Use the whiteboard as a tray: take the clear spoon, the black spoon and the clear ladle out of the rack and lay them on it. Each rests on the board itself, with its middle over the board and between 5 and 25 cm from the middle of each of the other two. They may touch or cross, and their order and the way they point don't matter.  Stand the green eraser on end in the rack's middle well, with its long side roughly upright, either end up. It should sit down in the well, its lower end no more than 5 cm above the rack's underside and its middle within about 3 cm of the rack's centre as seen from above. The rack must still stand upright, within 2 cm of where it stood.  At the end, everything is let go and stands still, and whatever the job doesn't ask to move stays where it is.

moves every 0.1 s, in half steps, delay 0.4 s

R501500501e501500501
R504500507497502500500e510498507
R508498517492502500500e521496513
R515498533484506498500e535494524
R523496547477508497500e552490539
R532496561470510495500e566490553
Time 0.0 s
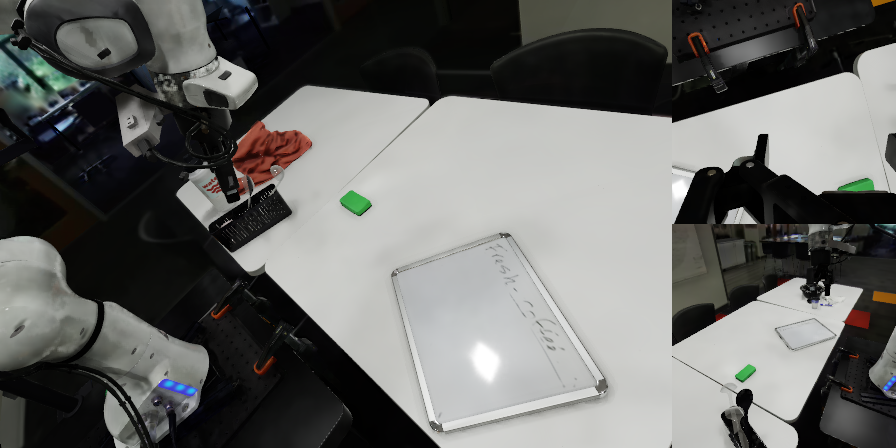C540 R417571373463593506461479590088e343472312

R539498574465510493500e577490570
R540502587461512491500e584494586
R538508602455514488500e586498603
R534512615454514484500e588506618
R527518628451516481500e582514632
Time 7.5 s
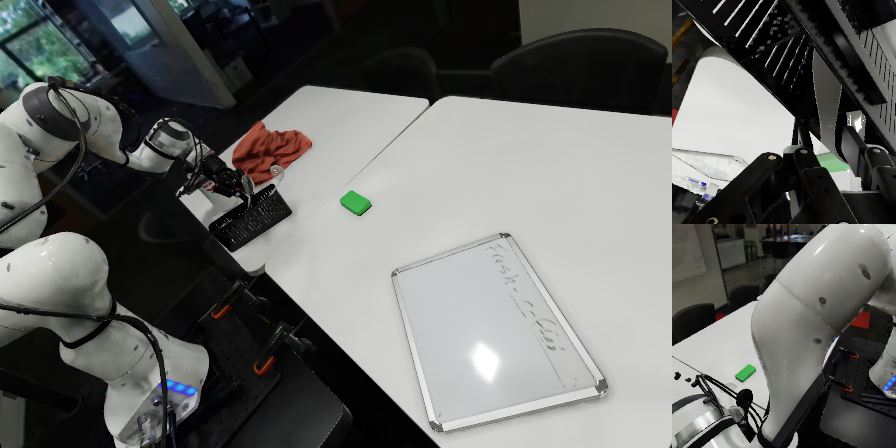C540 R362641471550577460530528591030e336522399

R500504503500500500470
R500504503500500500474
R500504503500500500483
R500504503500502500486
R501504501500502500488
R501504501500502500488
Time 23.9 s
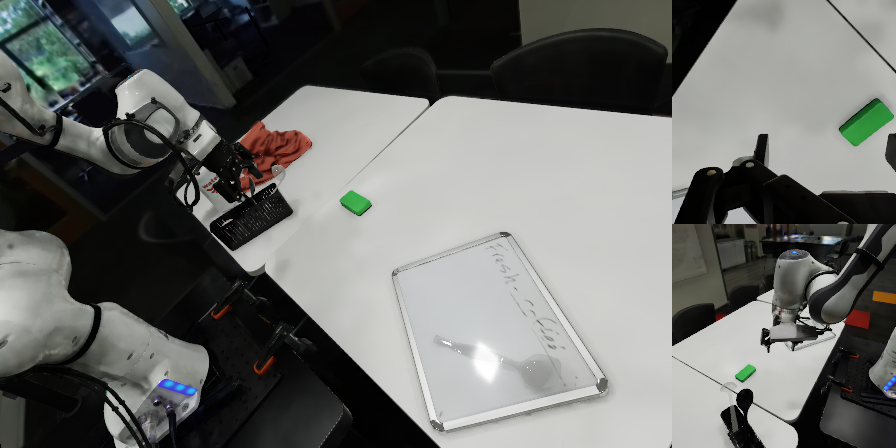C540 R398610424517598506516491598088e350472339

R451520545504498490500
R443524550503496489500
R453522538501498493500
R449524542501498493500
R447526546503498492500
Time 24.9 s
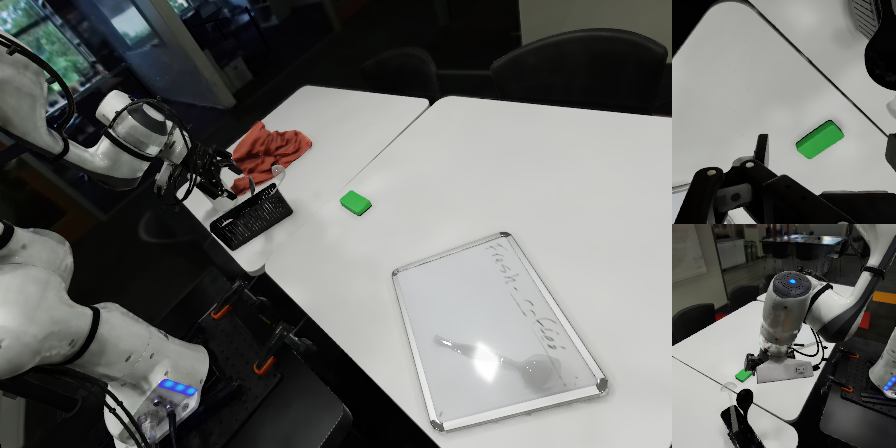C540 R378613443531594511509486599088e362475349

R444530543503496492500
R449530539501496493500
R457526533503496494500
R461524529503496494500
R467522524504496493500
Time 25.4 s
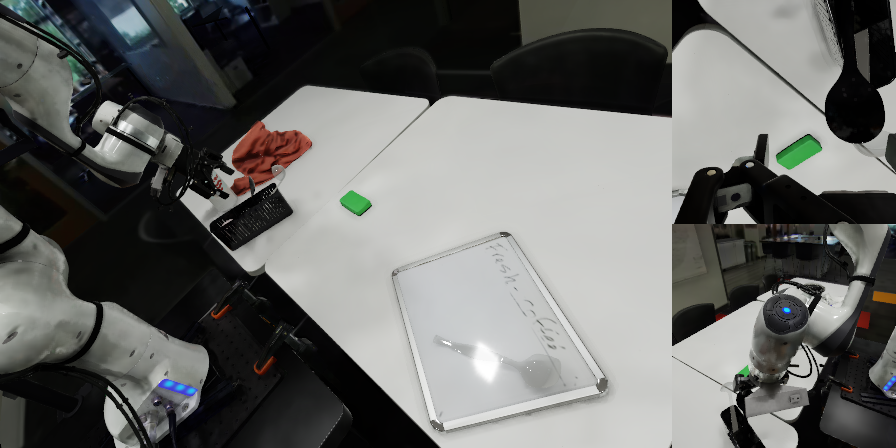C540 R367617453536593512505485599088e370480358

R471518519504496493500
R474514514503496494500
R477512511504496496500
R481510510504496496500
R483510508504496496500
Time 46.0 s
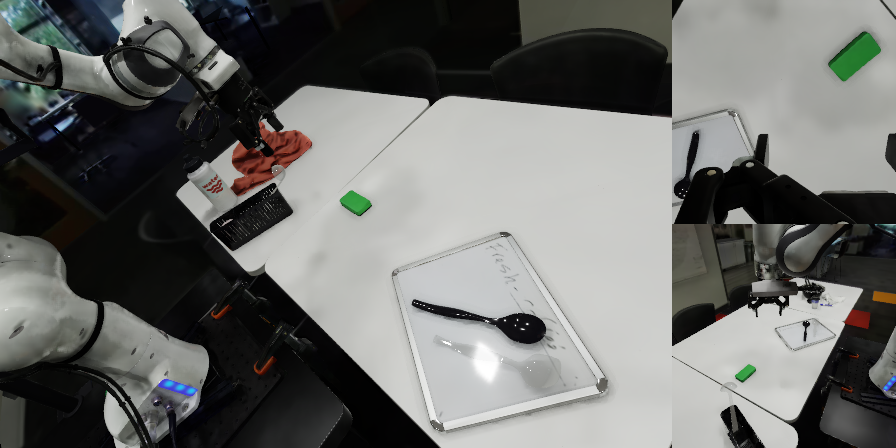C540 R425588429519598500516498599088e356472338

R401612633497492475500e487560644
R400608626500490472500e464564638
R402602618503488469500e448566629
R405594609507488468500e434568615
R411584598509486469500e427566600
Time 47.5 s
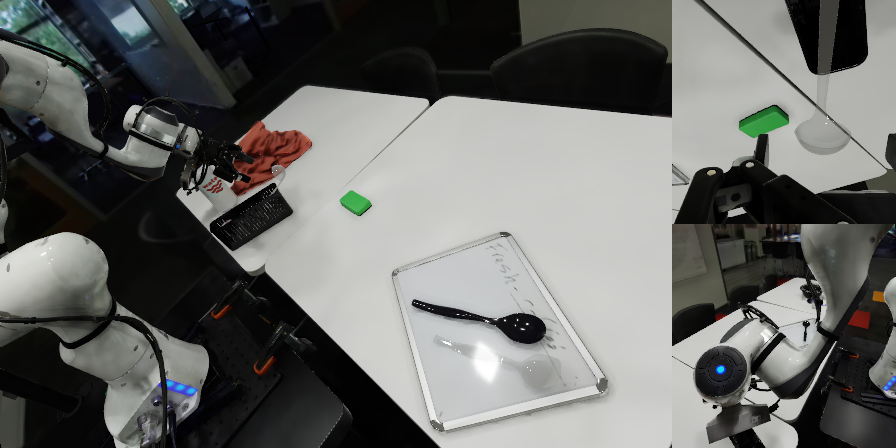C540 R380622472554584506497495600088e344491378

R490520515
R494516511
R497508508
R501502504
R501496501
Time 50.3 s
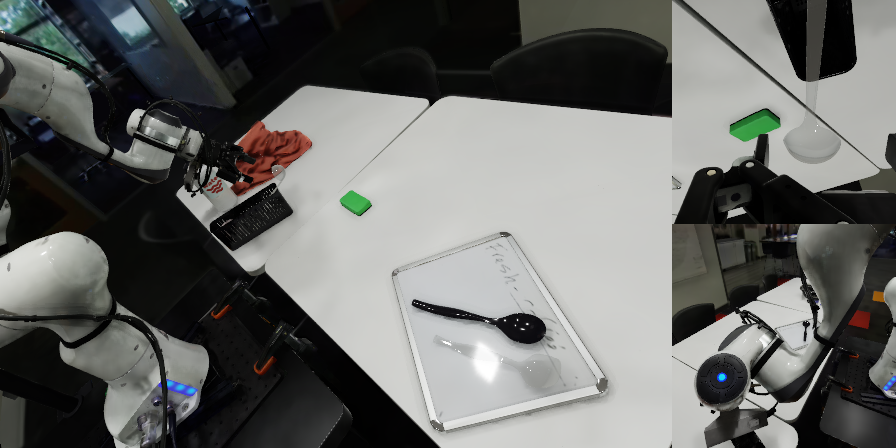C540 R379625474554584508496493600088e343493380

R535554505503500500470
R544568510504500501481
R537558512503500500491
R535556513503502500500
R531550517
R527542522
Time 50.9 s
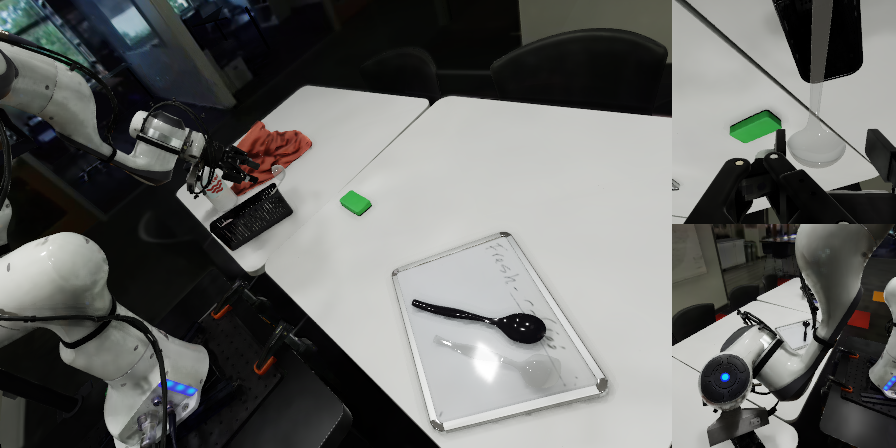C540 R381628473554584509495493600054e344494382

R527540524506502497500
R527538527506500497500
R527536527
R524532527
R524530527
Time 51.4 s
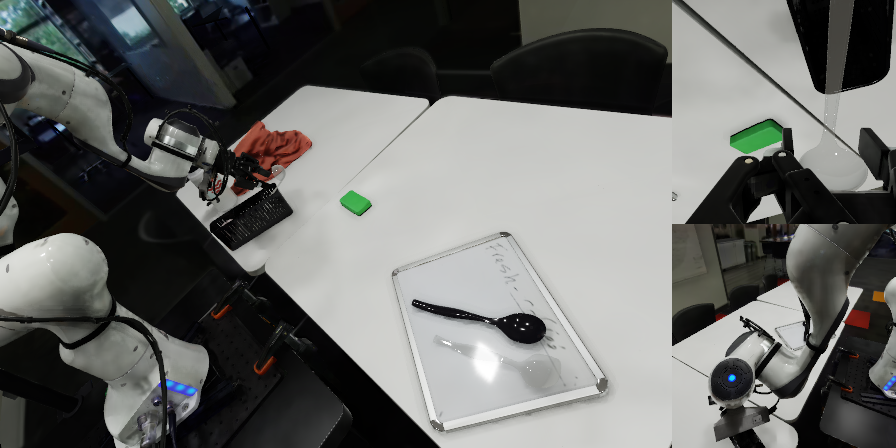C540 R385635472553584509496493600055e344498385

R524530527
R524530527
R524530527
R519526526
R518522524
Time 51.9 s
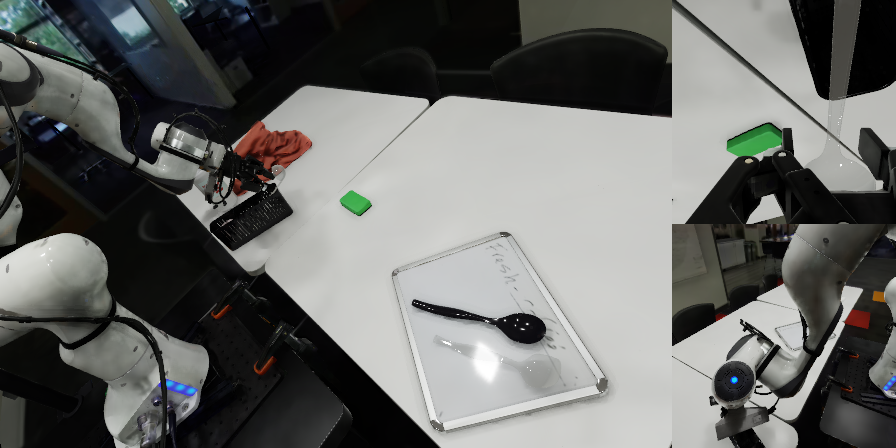C540 R388639473553584509495492600055e345500387

R515518524
R514516523
R514514523
R514514523
R514514520
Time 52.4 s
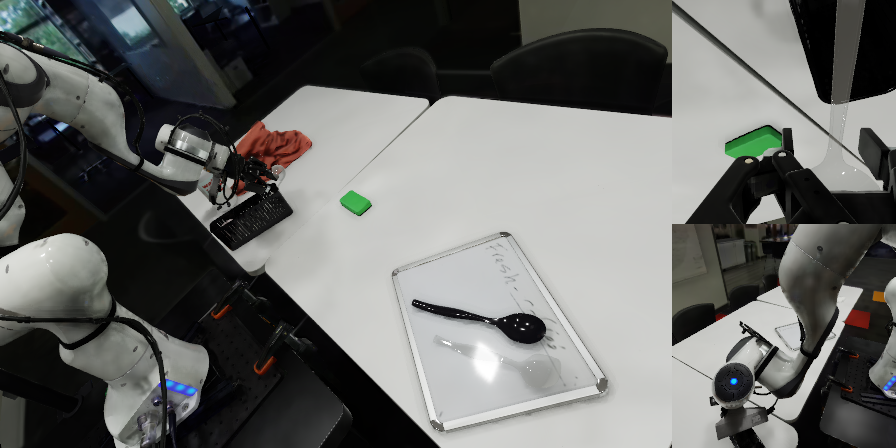C540 R389641473553584509495492600055e345502389

R508512514
R506508509
R501502504
hold
R499494499
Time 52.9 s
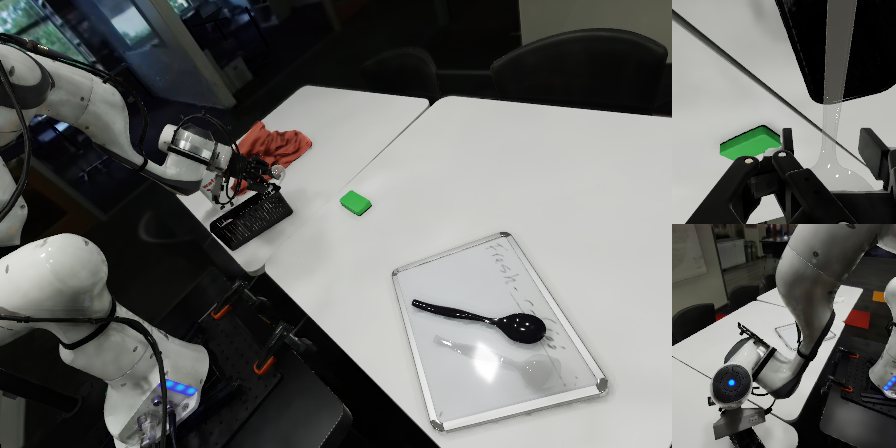C540 R390642475554584510495491599055e345503390

R499496496
R499496496
R499496496
R499496496
R499496496
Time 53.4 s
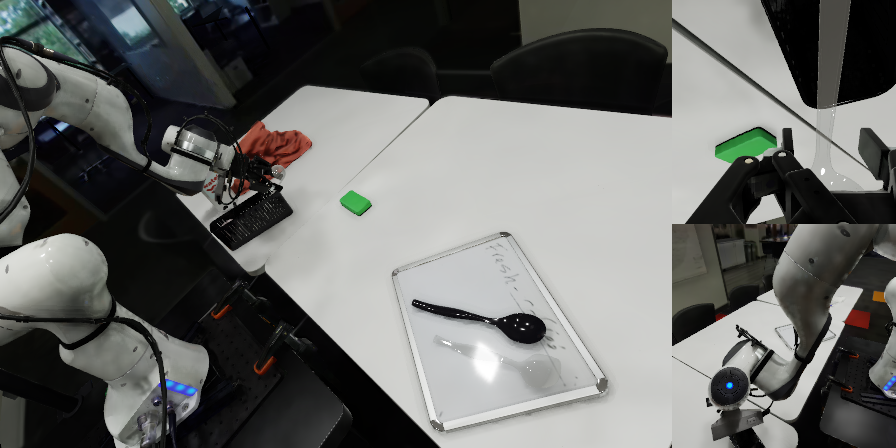C540 R391643477554584511495490599055e345505391

R499496496
R499496496
R499496496
R499496496
R499496496
R499496496
R499498493
R499498493
R499500493
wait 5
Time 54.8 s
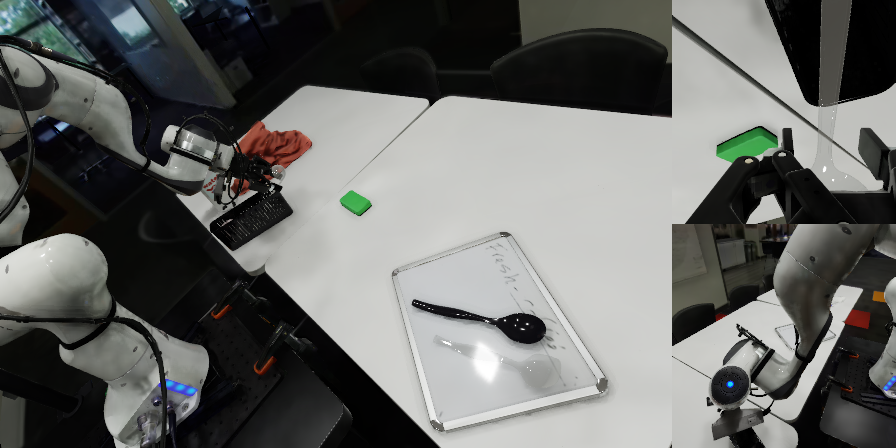C540 R391643476554584510496490599055e345504391

R499500501500500500460
R499500501500500500460
R499500501500500500460
R499500501500500500460
R499500501500500500470
R499500501500500500480
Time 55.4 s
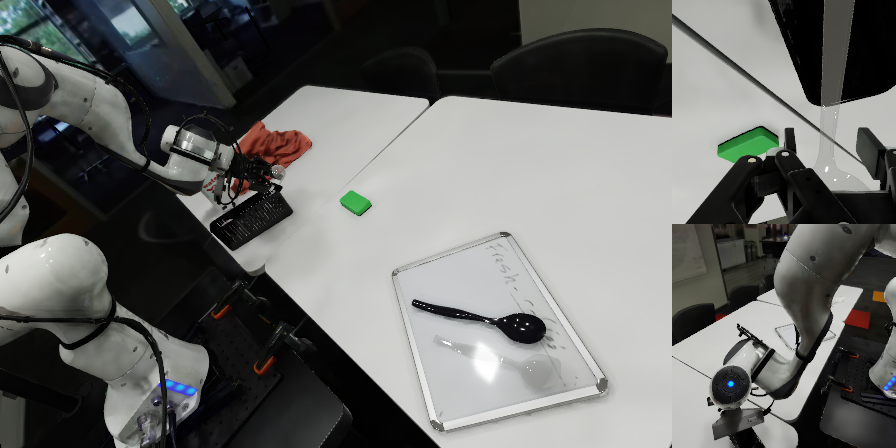C540 R391643476554584510496490599041e345504390

R499500501500500500488
R499500501500500500488
R499500501500500500488
hold
hold
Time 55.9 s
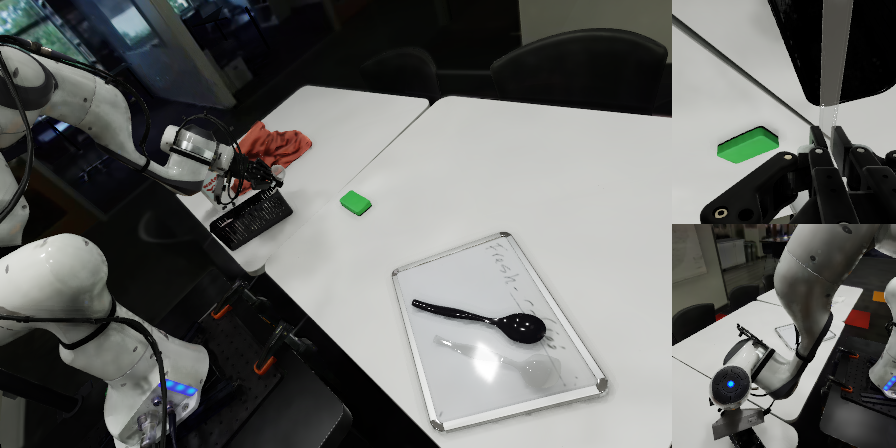C540 R390642476554584511495490599012e345503389

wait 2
R508480500
R517460500
R531422498
R545392495
R557366489
R561354482
R553352477
R538354474494502506490
R517400475494500506490
R503448477494500506490
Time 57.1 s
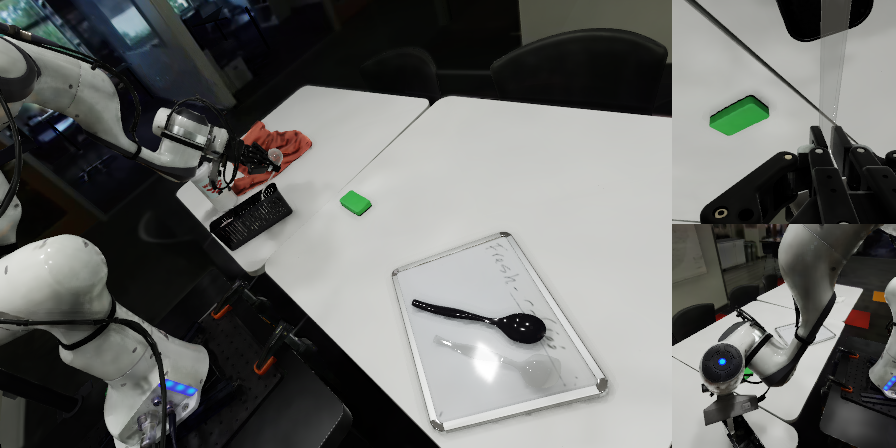C540 R398624479555582513495488599012e348495383

R496490479494500506490
R495512483493500504490
R497516486493500504490
R499512490494500506490
R501508496
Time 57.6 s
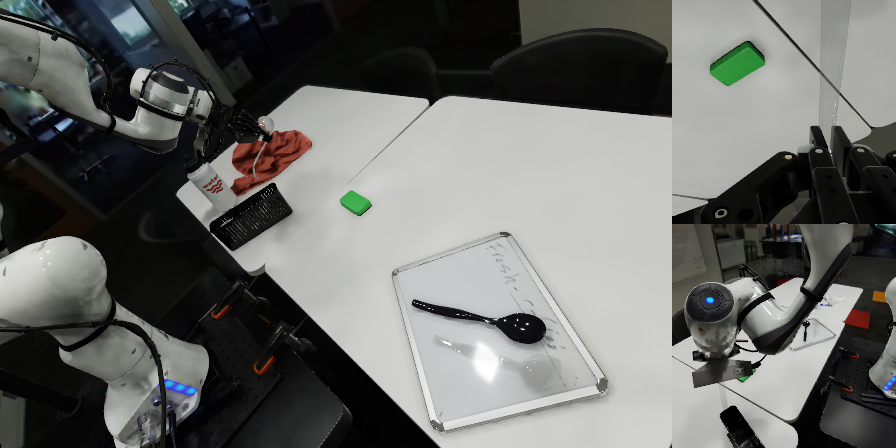C540 R403604477555582513495488599012e352486372

R504504499
hold
hold
hold
R499500504
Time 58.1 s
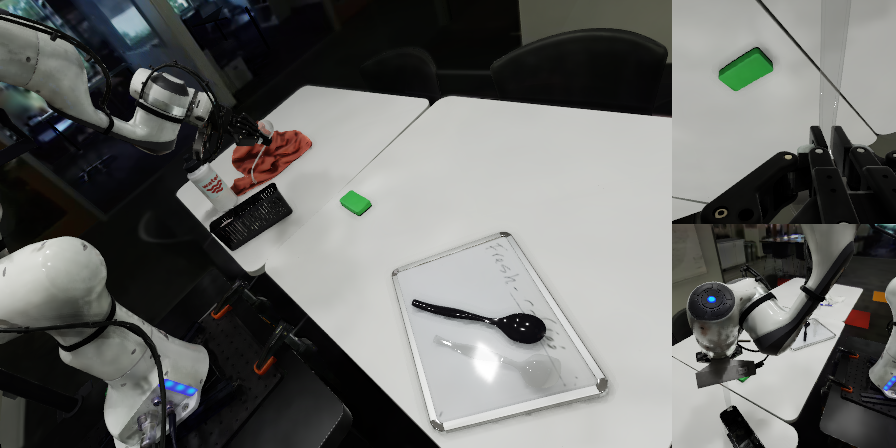C540 R402606475553584511496490599012e352485372

R499500504
hold
hold
R501498504
R501498504
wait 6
R509504497e501504504
R528512492497504500490e508506509
R558522482493508501490e521512516
R595532471489510506490e537518523
R628546459484512510490e553526529
R656558445483516514490e570532532
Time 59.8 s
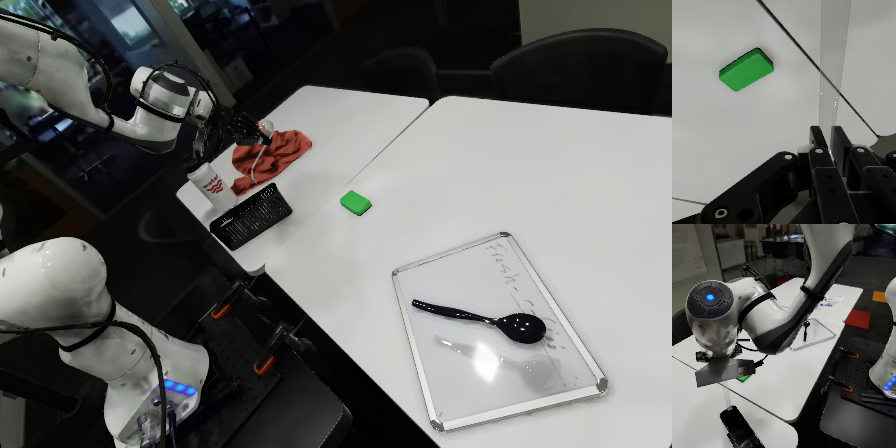C540 R403606475553584510496491599012e354486372

R676568429481518518490e587540532
R689580410481520521490e603546528
R698588391483520525490e617552520
R698596371485522531490e630558507
R697602352490522532490e640562495
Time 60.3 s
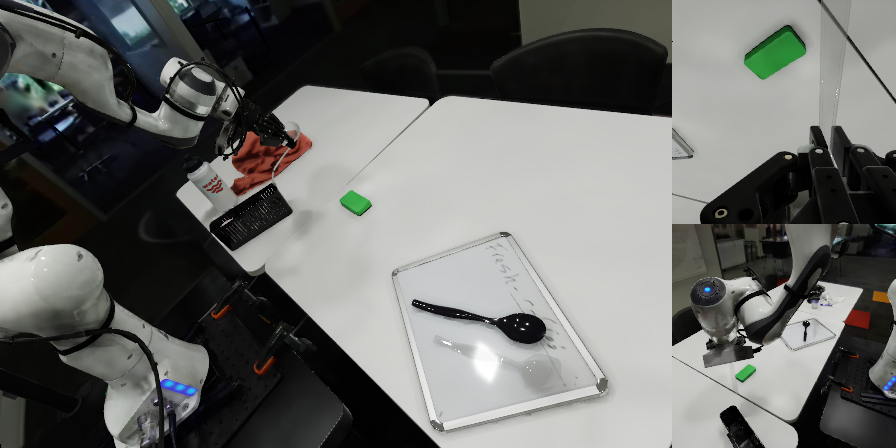C540 R427614465548588496507501600012e363490375

R690606337495524535490e647566476
R677608324500524537490e649570458
R663608315507524538490e646572441
R648606311512524536490e641574424
R630602309518524533490e630574410
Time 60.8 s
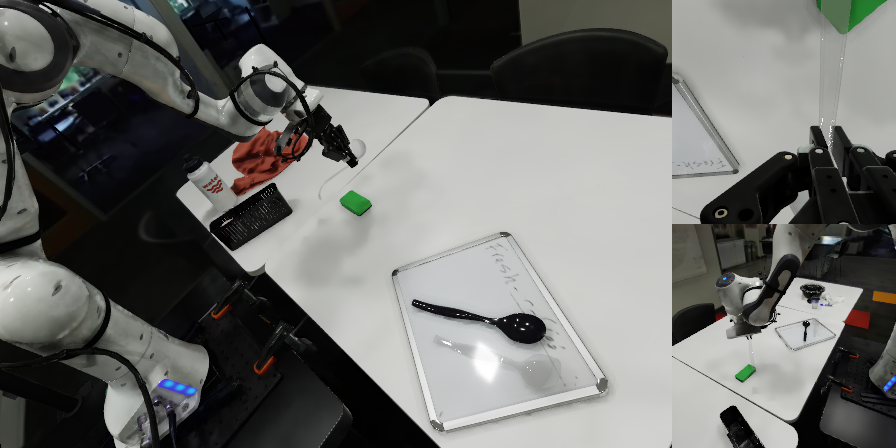C540 R466631436528594481521513597012e386499375

R611596313521522530490e616572398
R594588321524522524490e600570394
R578580334525520520490e585566392
R564570351524520516490e568562398
R550560370522518512490e553554406
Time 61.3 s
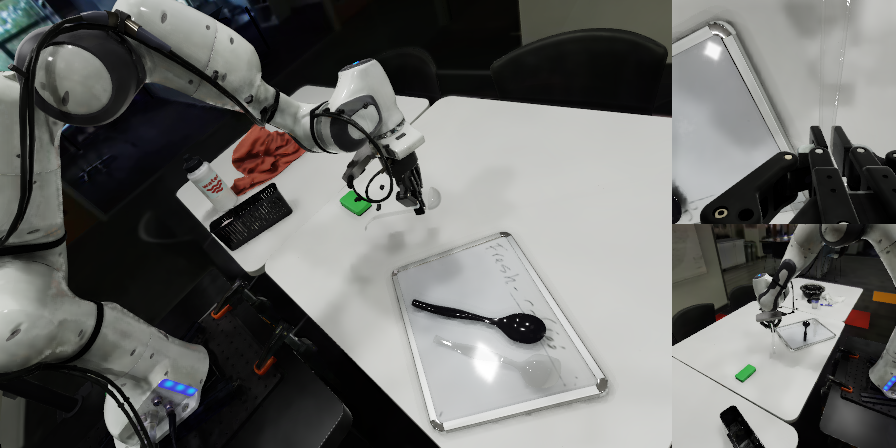C540 R494651395501599485535513593012e412511361

R538548396520514509490e539546420
R528536423515512507490e528538440
R518524455510508504490e516526462
R512512483504504501490e509516483
R506506500
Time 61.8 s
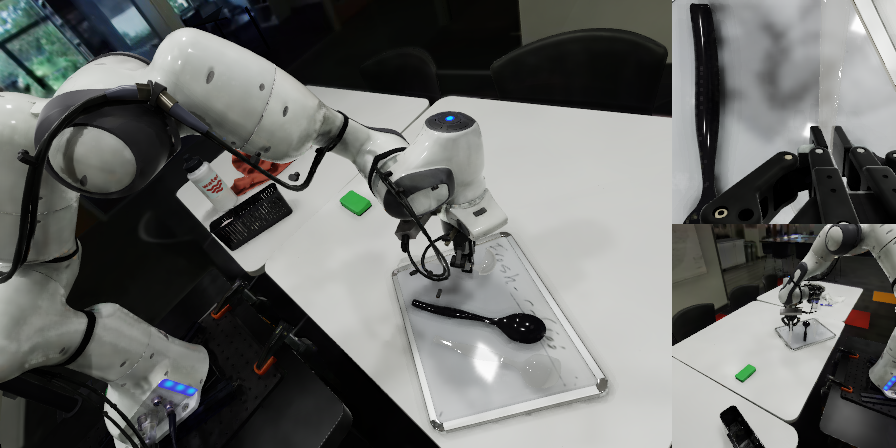C540 R506664363489599502546504589012e425521342

R503504506
R501504504
hold
R501502496
R501502496
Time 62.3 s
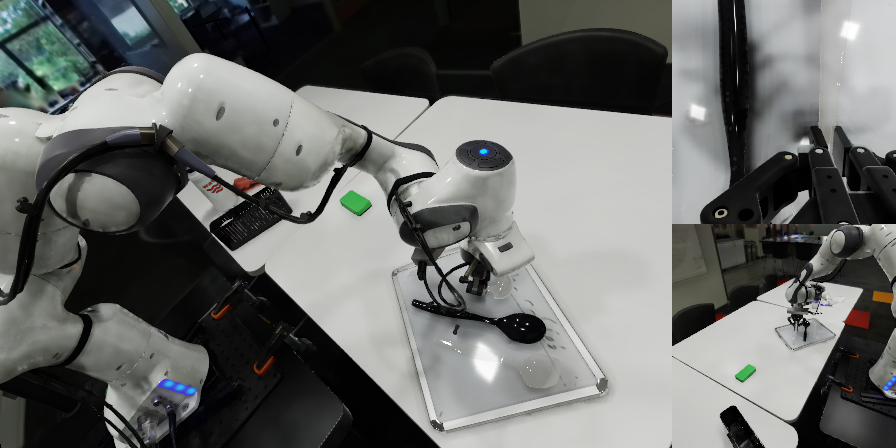C540 R508667357487599507549500587012e428524335

R501502496
R501502496
R500502494
R500502494
R500502494
R500502494
R499502496
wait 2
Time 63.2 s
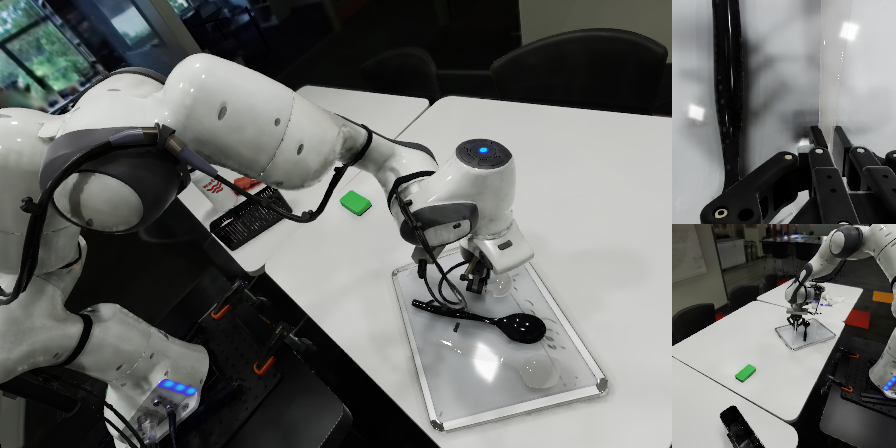C540 R508667358487599507549500587012e428524335

hold
R500500500500500500521
R500500500500500500521
R500500500500500500521
R501498501500500500511
R501496501
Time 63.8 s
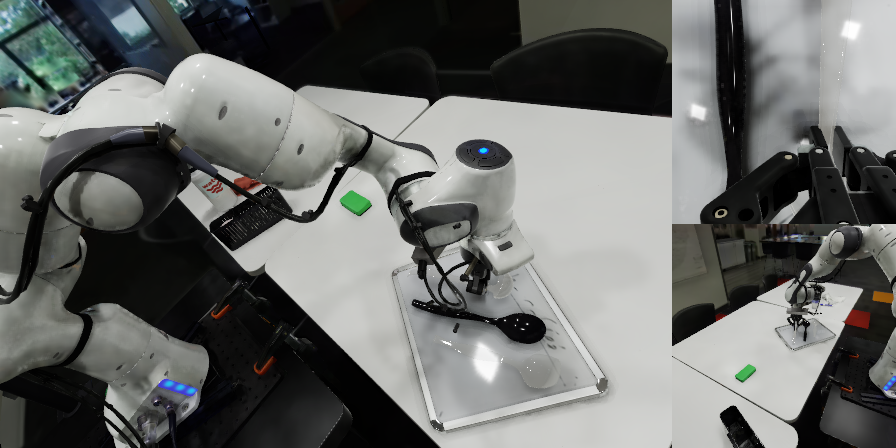C540 R508667357487599507549501587013e428525335

R503496503
R501496501
hold
hold
hold
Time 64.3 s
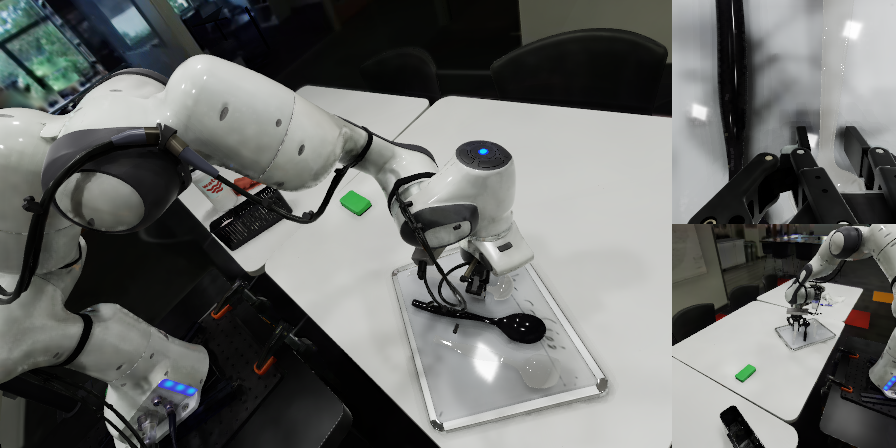C540 R508667357488599506549501587034e428523335

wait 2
R500472500
R500444500
R496406504501500501540
R489376508504502504540
R467362529510506510540
R444362549515512516540
R443402542514510514532
R452442528511508511522
R462476512507504507512
R469496505507504504500
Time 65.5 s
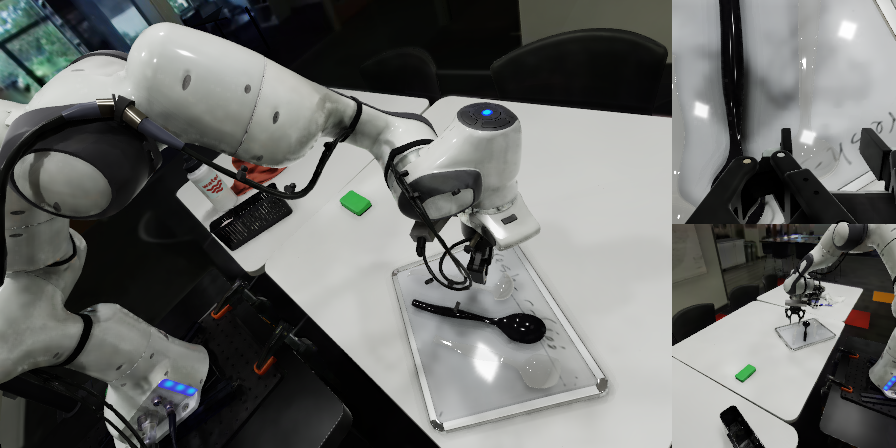C540 R510649360485599508550500586066e425516335

R474498505507504504500
R480496505508504503500
R487492504507502501500
R491490503
R496492501
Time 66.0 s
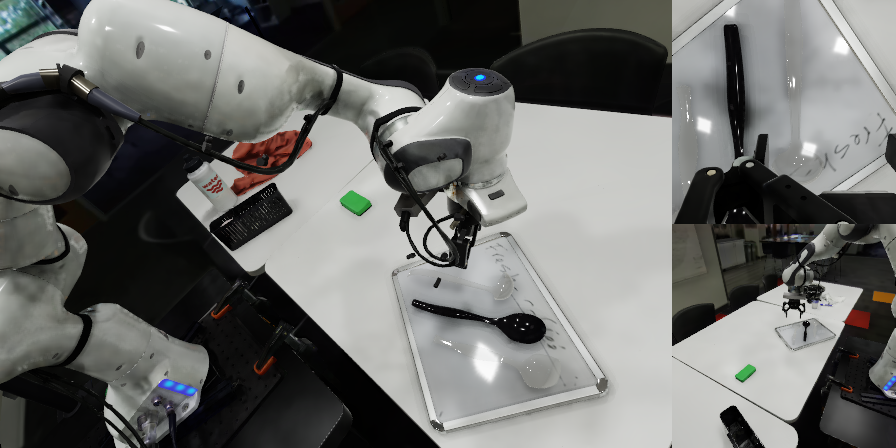C540 R506643363482598511552501585088e421510334

R499494501
hold
hold
R503504500
R503504500
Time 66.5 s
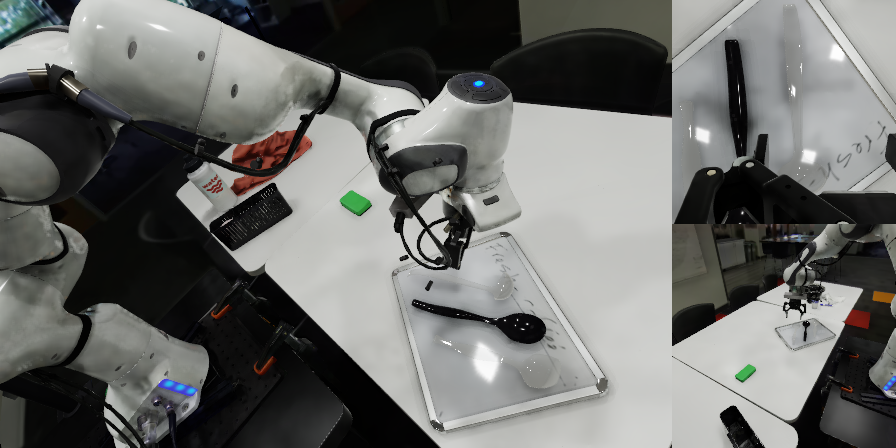C540 R503642364481597514554499584088e421509333

R503504500
R503504500
R503504500
R503504500
R503504500
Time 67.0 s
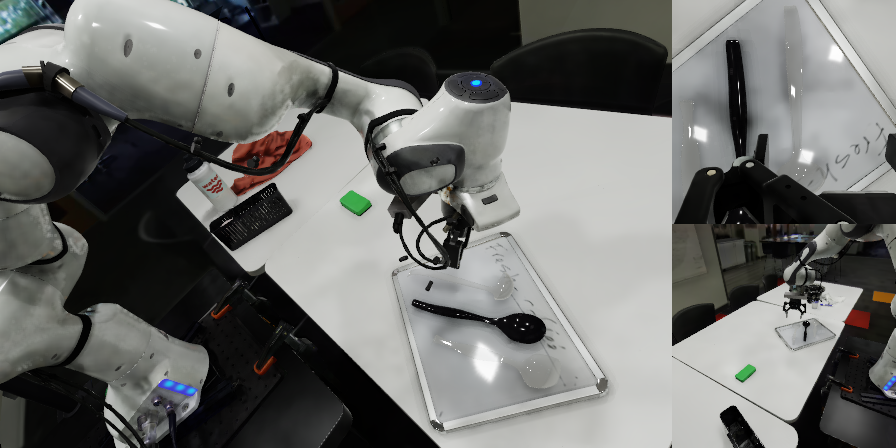C540 R503642364481597514553498585088e420508333

R503504500
R503504500
hold
R503504500
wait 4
R491514523503502503500e504508501
R455546586514510511500e516526504
R402584674529520524500e528550506
R344610756543530539500e540574506
R372588701531526531500e532562505
R347572722533532540500e534572500
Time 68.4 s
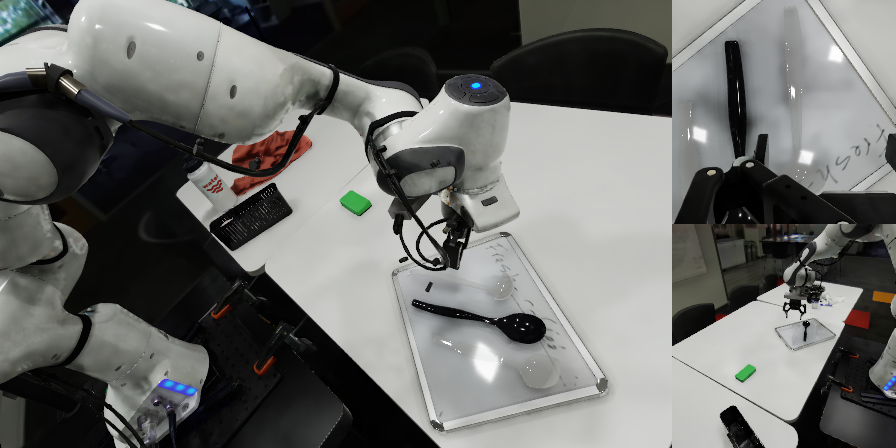C540 R502643367480597516554497584088e422511334

R333536738538542550500e533576493
R372510681529534541500e523554489
R368490682529534544500e520556489
R382472663525534546500e519550487
R401464633521530538500e514540486
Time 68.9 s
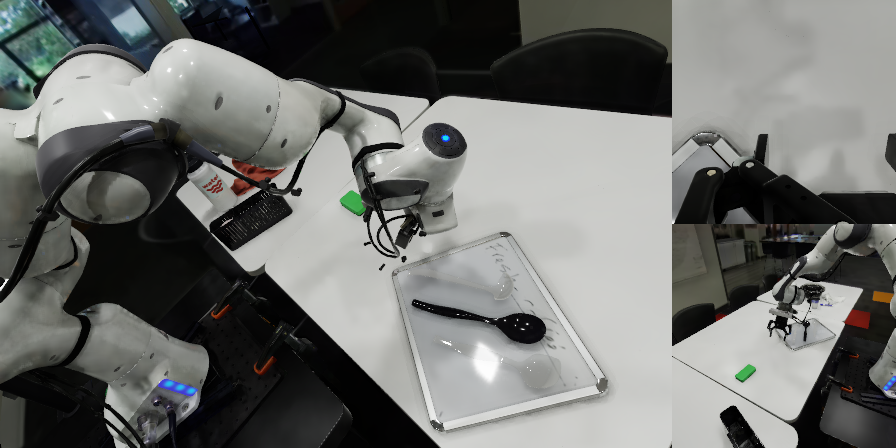C540 R474659411464582544568491573088e427522335

R438474580511520526500e509526489
R468484534504512516500
R487490507498506510500
R492490497497504508500
R492492497497504506500
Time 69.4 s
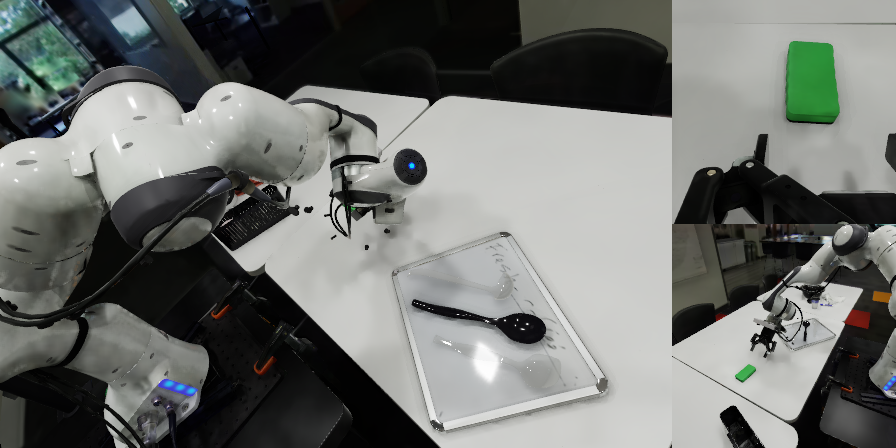C540 R453657442456563564581497559088e430531335

R489492500497502506500
R487494501497502506500
R490496498
R492498497
R496498496
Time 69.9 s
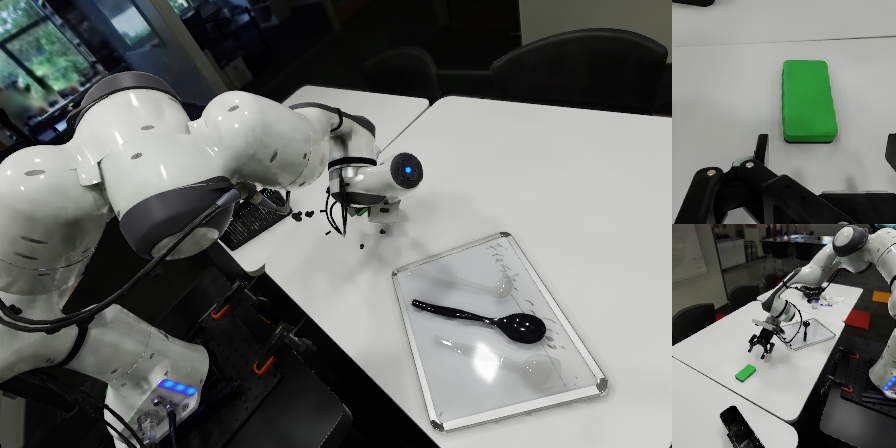C540 R453656443456561565582499557088e431533334

R499498496
R501498496
R501498496
R500498497
hold
